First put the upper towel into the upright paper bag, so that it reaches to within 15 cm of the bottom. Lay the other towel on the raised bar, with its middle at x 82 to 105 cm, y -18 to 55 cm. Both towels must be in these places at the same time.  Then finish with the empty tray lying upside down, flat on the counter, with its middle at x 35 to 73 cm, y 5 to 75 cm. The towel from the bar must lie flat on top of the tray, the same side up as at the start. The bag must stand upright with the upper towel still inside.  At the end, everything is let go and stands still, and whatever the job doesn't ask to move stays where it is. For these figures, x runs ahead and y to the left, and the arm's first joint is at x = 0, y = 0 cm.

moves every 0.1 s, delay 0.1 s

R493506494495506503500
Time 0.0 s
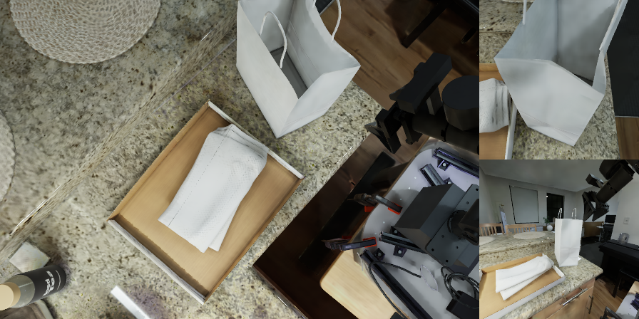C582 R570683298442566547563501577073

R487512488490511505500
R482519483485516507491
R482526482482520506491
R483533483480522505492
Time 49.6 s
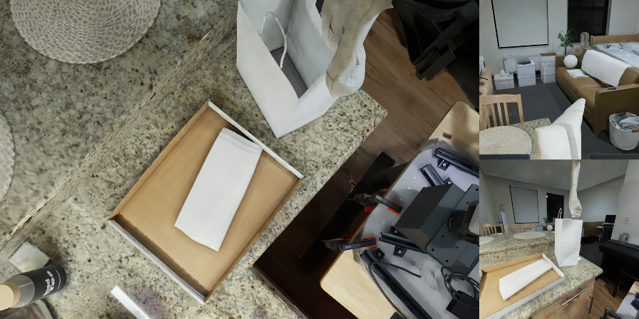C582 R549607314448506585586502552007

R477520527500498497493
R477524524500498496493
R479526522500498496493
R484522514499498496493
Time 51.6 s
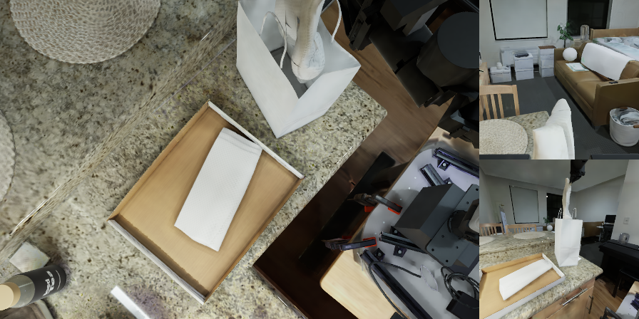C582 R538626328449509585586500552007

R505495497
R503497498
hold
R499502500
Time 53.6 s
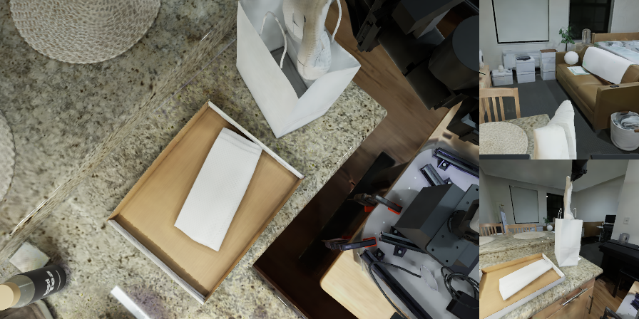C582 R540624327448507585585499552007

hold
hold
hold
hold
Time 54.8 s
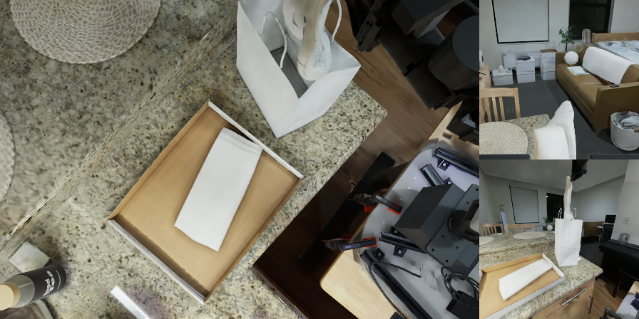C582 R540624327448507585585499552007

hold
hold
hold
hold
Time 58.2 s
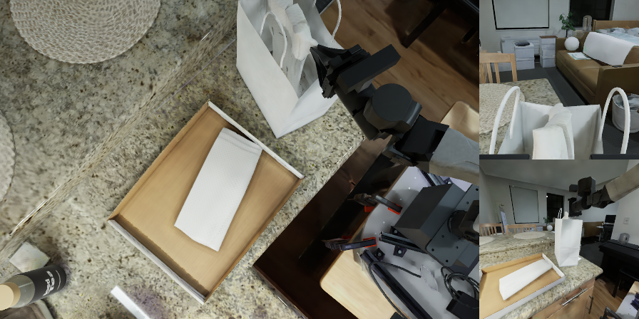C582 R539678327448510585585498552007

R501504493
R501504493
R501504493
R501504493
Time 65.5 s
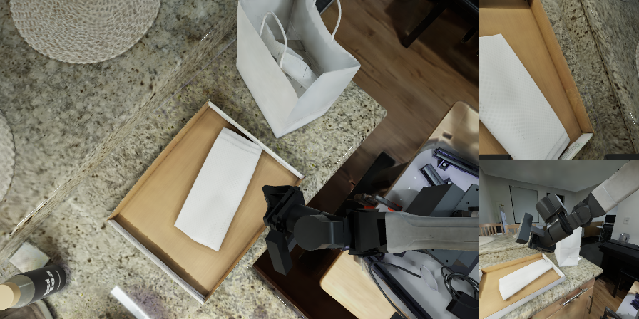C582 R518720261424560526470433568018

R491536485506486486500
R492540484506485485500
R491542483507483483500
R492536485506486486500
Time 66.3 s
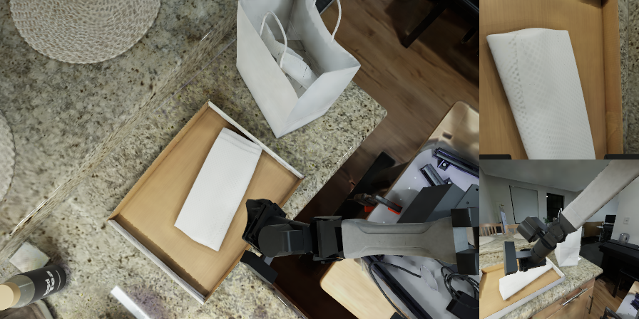C582 R510737254435574517442437551018

R500528490504490489500
R500525491504491490500
R499525490503491491500
R501525490503491491500
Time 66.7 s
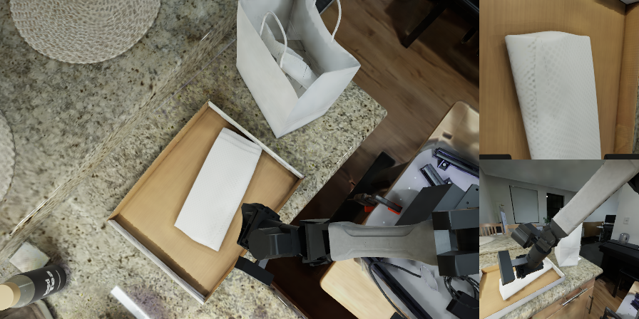C582 R508741252439578516434439544018

R503525492502492491500
R503524493502493491500
R503523492502493492500
R502523492502493492500
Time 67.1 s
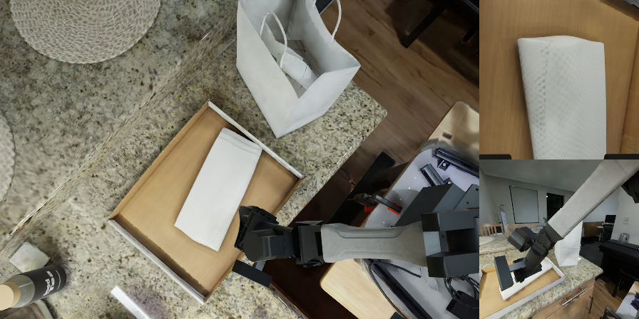C582 R507745251442580514429442540018

R504522492502494492500
R505520494502495493500
R506518495501496494500
R507516496501496495500
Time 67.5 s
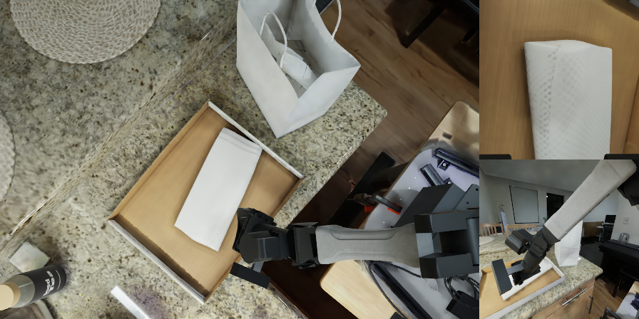C582 R506746250443581514427443537018

R507516496501496495500
R507516496501497495500
R507516496501497495500
R507515496500497495500
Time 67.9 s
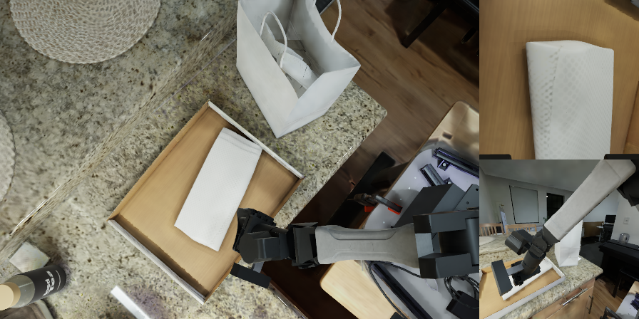C582 R506747250444582513426443536018

R506511497500498496500
R504506499
R503503500
R502502500
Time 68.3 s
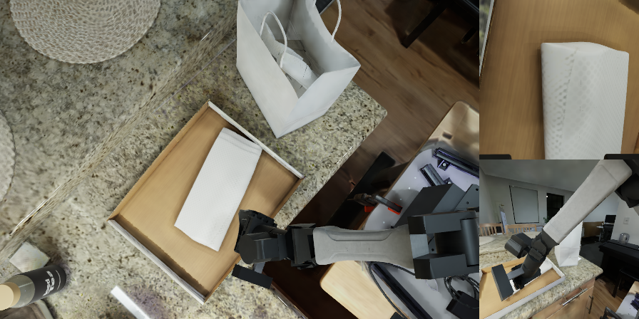C582 R507750249446583512423446534018

R503502500
R502502500
R502502500
R502502501
R502501501
R501501500
R502502501
R501501501
R501501501
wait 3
R497507501
R492514502
R488518503
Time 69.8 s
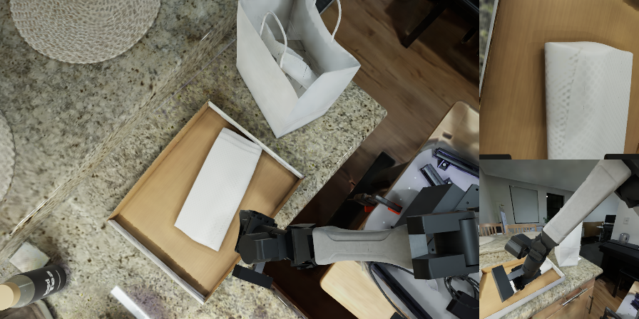C582 R508752249448584512422447534018

R481513503
R477499501500500506500
R473492501499500507500
R474492502500500507500
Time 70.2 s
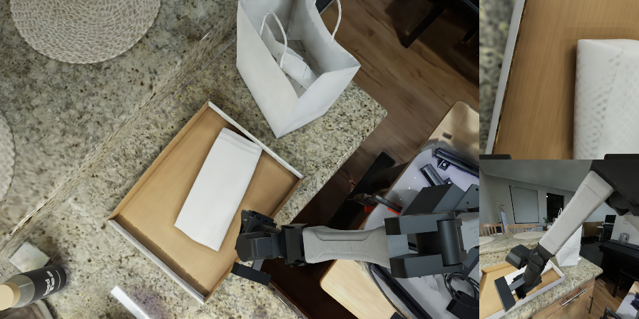C582 R508761249452587513420451534018

R475494502500500506500
R481495503500500505500
R482494503500500505500
R481493503500500506500
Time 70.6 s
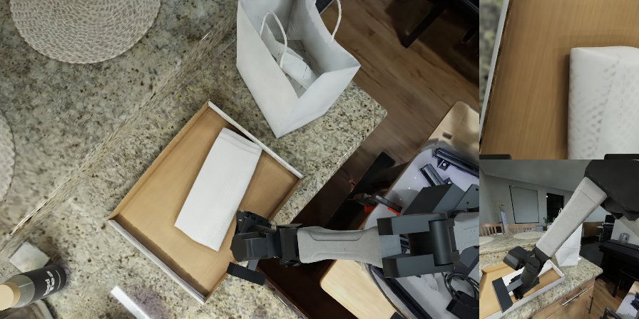C582 R506763249452587513420450534018

R479492504500500506491
R480492504500500506491
R481491504500500506492
R481492504500500506500
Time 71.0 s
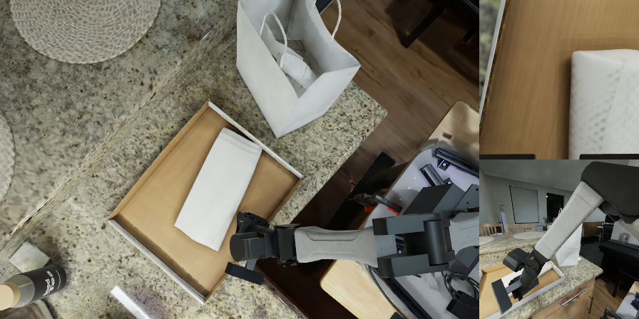C582 R505764249451586512420450534005

R482490504499500505494
R482489504499500505500
R483488505500500505500
R485488505500500505500
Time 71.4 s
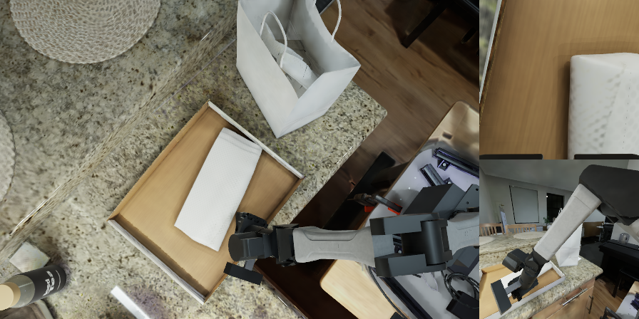C582 R503765248450586512420450534000

R486489505500501505500
R487489505500501505500
R488491505500501504500
R491493503500500503500
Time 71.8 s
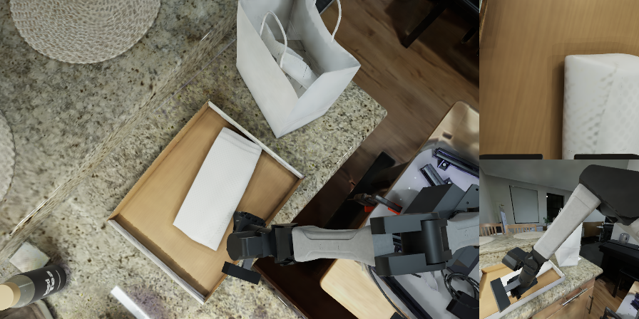C582 R501763249448585512422448534000

R495496501
hold
hold
hold
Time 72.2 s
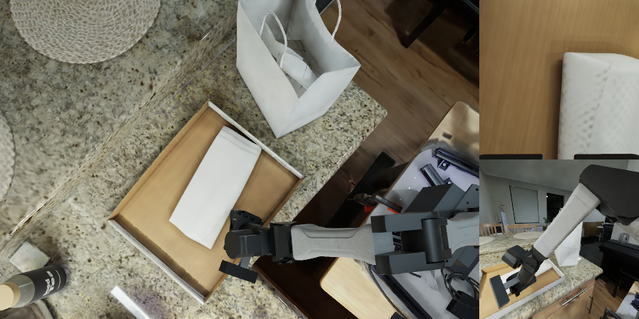C582 R500762250447584512423446534000

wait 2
R502492499
R503485498
R501482499500501500514
R499479499500502500507
R493477500500503502511
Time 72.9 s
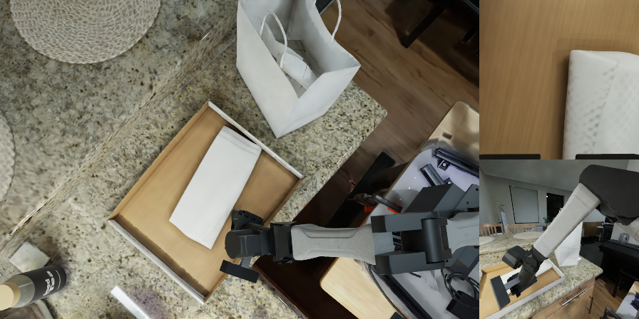C582 R502763250450586512421449534011

R487476501500504504500
R487482501499504504511
R490489502500504503500
R496495502500504501500
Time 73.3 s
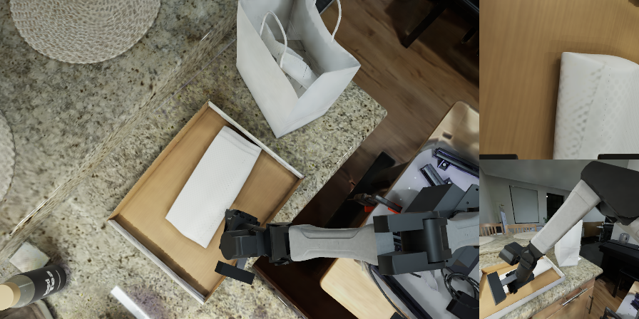C582 R498759250447584512423447535014

R500503503500504500500
R502508504500504499500
R503512504501503498500
R501508504501503499500
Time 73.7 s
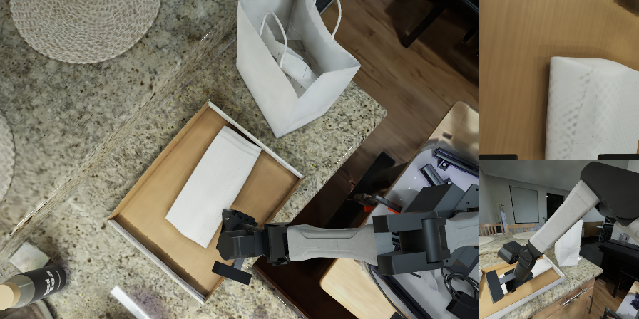C582 R497760250447584512423447536014

R500503504501503500500
R499498504501503501500
R499497504501503501500
R499498504501503501500
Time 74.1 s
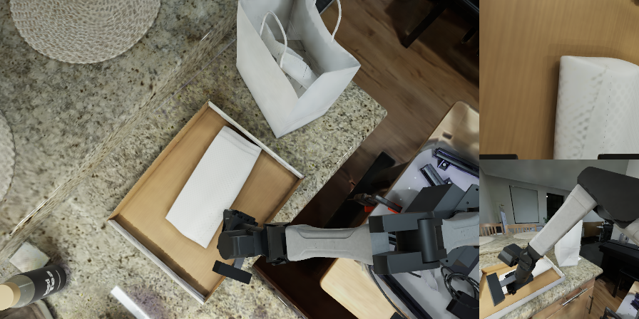C582 R497761250448584512423447535014

R499498504501503501500
R499498503501503501494
R500500503500502500494
R501501502500501500493
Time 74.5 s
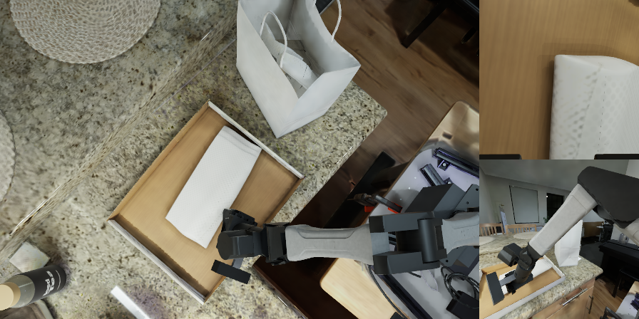C582 R496760250447584513424446537009

R501502501
R502503501500500499492
R502503501500500499492
R501502501500500499492
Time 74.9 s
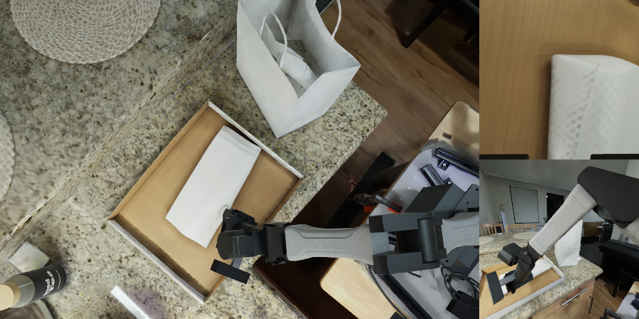C582 R496761250447584514424446537008

hold
hold
hold
hold
R500488500504500507492
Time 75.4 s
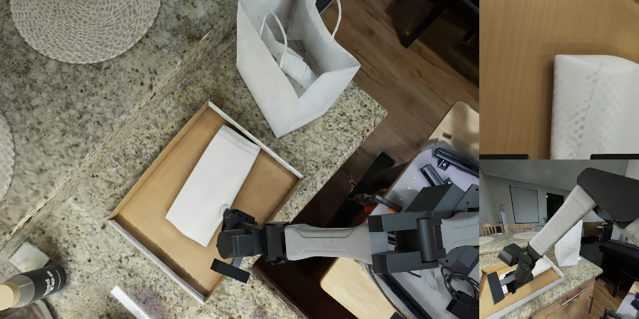C582 R496761251447584514424446537008

R500477500507500513492
R505469500510500516492
R508459500512500517492
R503449497513499520492
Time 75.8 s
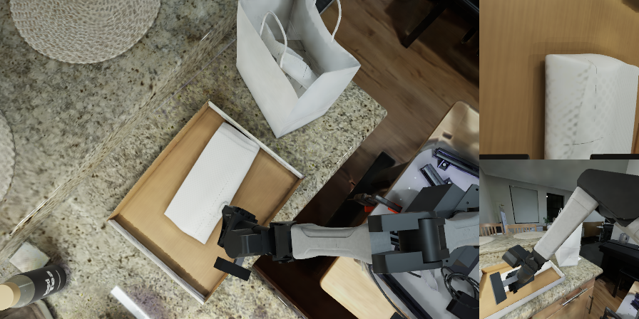C582 R495758253435573520435432535008

R502446496514498521492
R503451498514498520492
R505457499515499518492
R505461500515499517492
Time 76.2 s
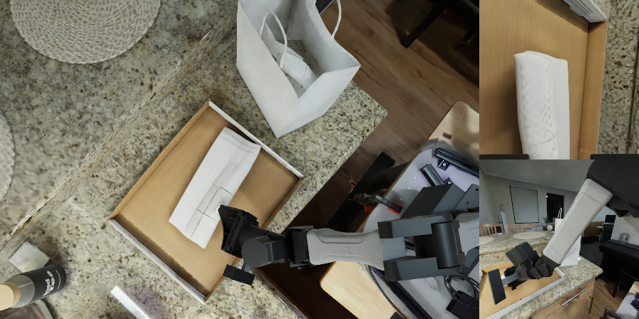C582 R493746253419553527454416528008

R504460500515499516492
R502460502514498515492
R501461503513497512492
R499462505511496509492
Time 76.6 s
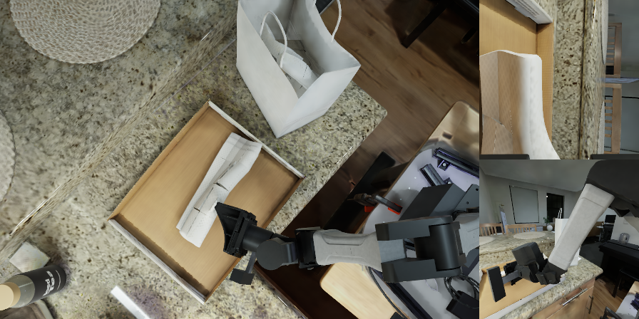C582 R491733255409528532476404516008

R496461507510496508492
R493456511508495507492
R489450515506494507492
R484443516505492508492
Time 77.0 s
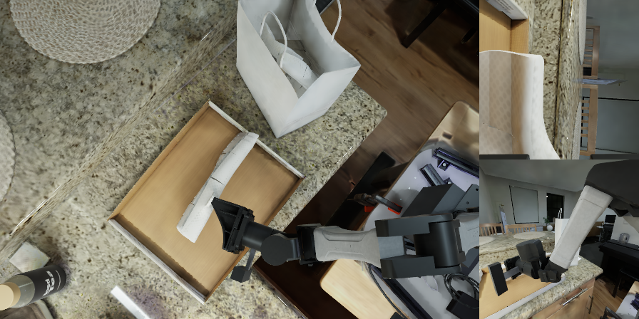C582 R489728259408522533480402509008

R478435515504491510492
R474434517504490510492
R473436518504490510492
R474442520504490508493
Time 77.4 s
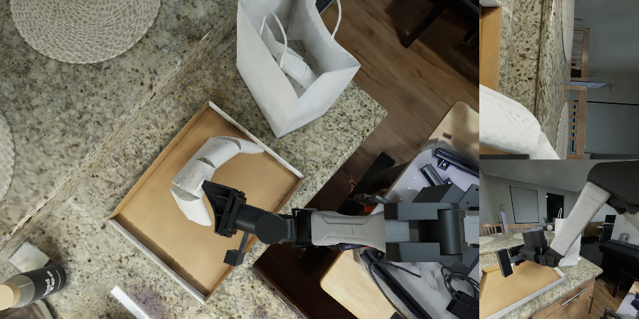C582 R482718269406517530484402506008

R474447521503490507492
R480455512503491507493
R481460511503491506492
R481469510503491504493
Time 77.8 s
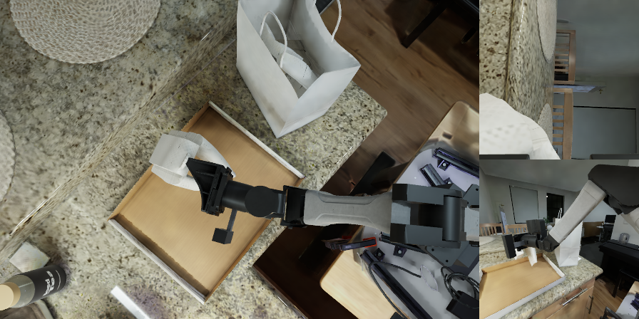C582 R476709277405513527488401505008

R481472511503492503493
R486481507503493503493
R489490504502494501492
R489496501502494499493
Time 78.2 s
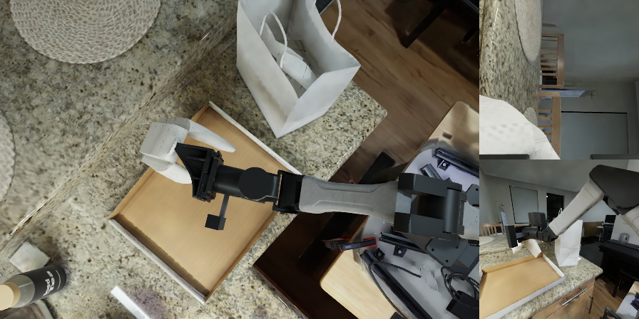C582 R472701283403509524492400504008

R489494501502494499493
R490491502502494501493
R491489502502495502493
R492490501502495501493
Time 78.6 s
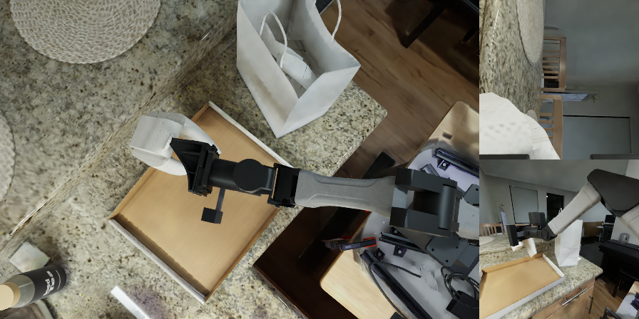C582 R469700286403509521491400504008

R492492499502495500493
R492493499502495500493
R493493499502496501493
R495494497502496501493
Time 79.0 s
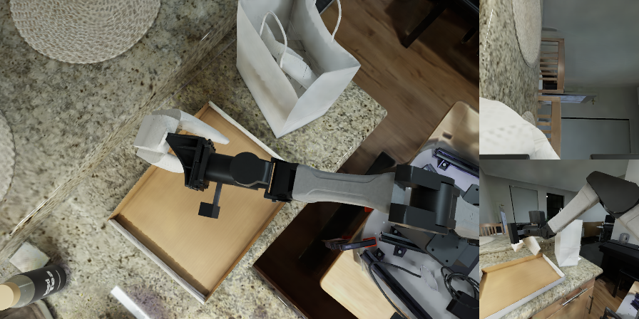C582 R467699288403509520491400504008

R496495496502496500493
R497496494502496500493
R497495494502496500493
R497495495502497500493
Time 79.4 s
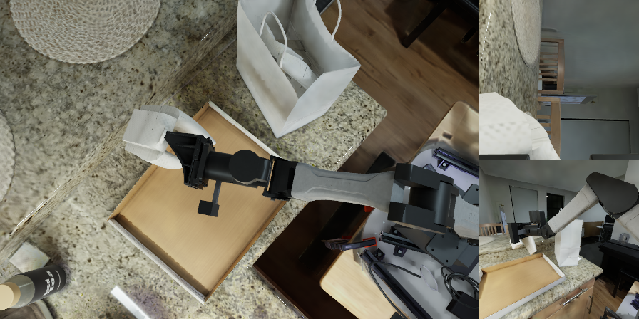C582 R467699288402509520491400504008

R497495495502497501493
R498495496502498501493
R499497497
R499497498
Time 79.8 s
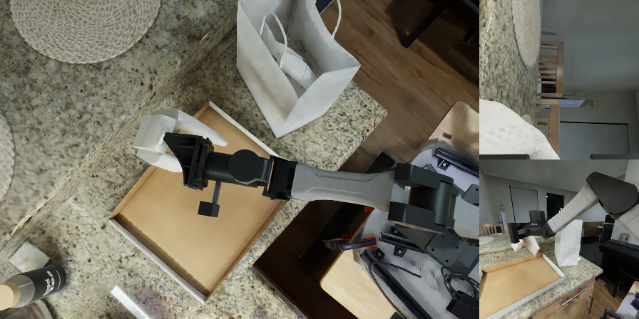C582 R467699288402509518491400503008

R499498498
R500498499
hold
hold
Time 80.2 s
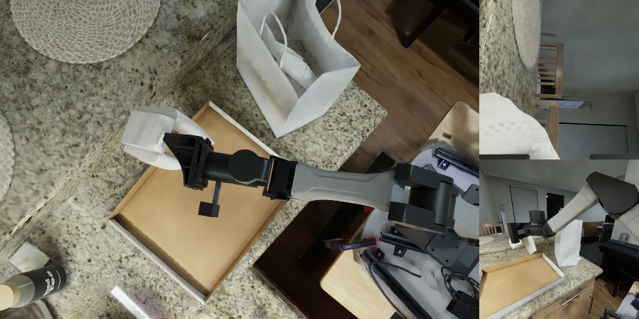C582 R467699288402509518491400502008

hold
hold
hold
hold
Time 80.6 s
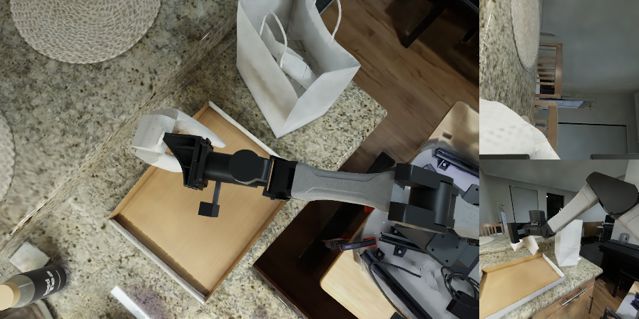C582 R466698288402509518491400502008

hold
hold
hold
hold
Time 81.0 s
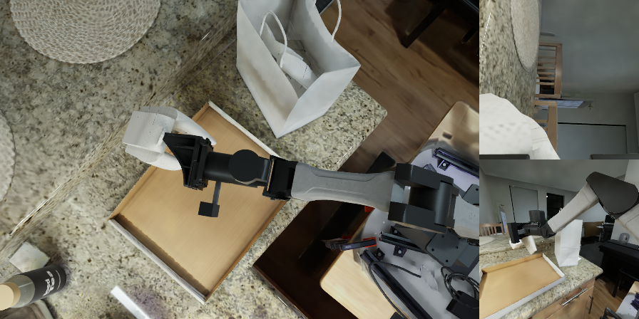C582 R466698288402509518492400502008

hold
hold
hold
hold
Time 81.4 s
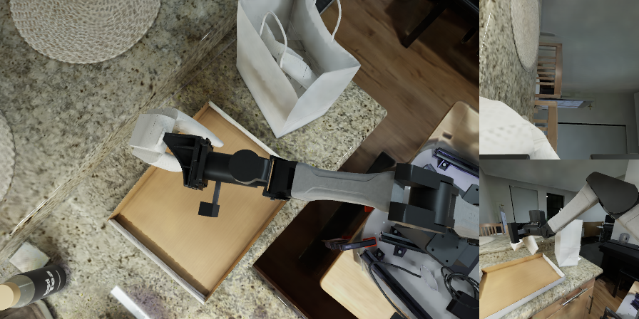C582 R466698288402509518492400502008

hold
hold
hold
hold
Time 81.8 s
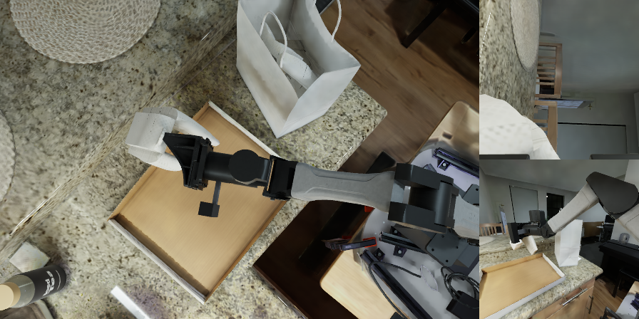C582 R466698288402509518492400502008

hold
hold
hold
hold
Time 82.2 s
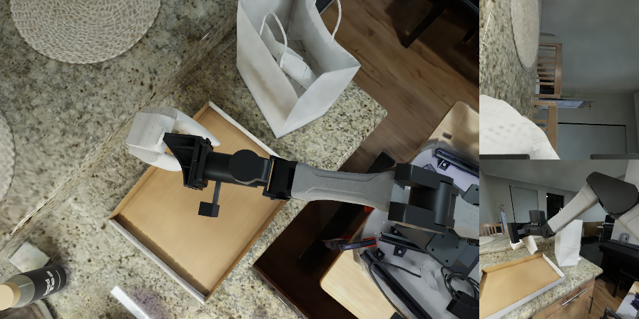C582 R466698288402509518492400502008

hold
hold
hold
hold
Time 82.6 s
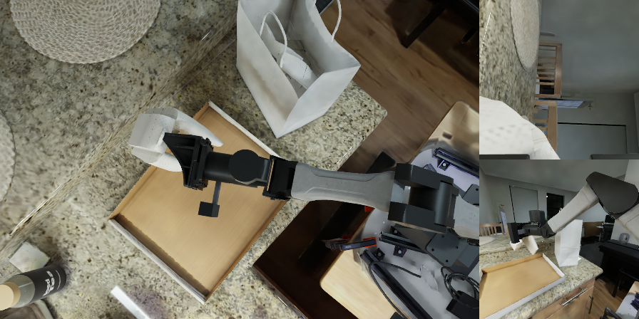C582 R466698288402509518492400502008

hold
hold
hold
hold
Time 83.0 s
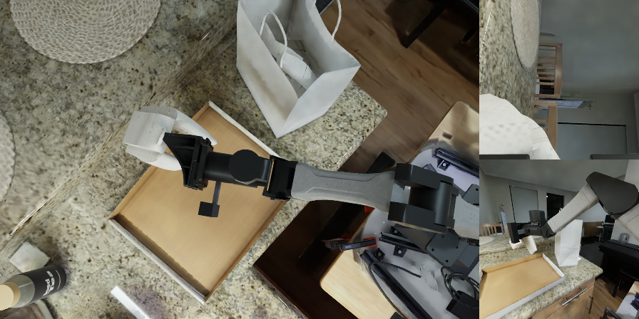C582 R466698288402509518492400502008

hold
hold
hold
hold
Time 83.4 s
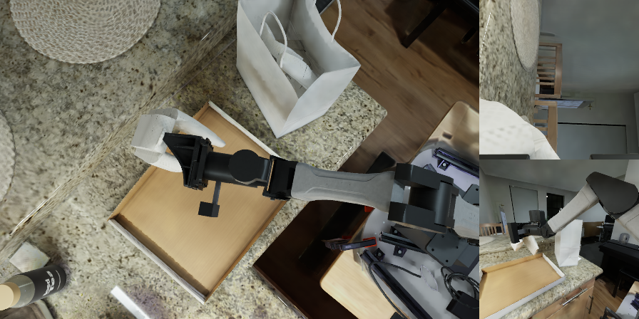C582 R466698288402509518492400502008

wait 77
R505500497500501499493
R510500494500503498493
R519498492498508495493
R526487490497513495493
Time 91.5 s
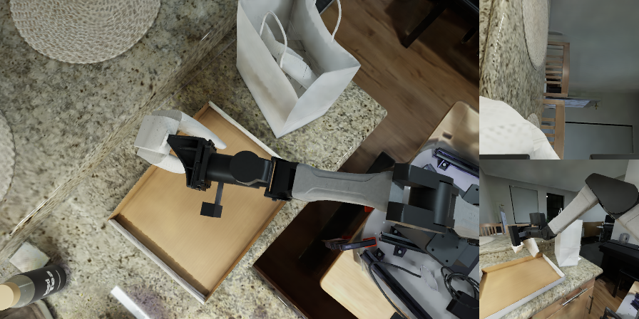C582 R469704287403514519486401503007

R530473488497516495493
R533468489497519496493
R536472493497521495493
R538479496497523494493
